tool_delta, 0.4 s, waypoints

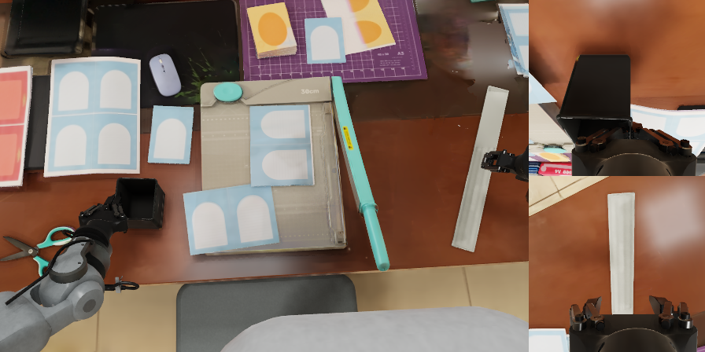R 486 959 322, 9 96 25, -94 0 33, 71. L -306 997 283, 2 69 73, -100 0 3, 4. Camera 1088, 0 95 31, 100 0 0

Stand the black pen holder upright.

R500500500500500500499 L501501500500500500524
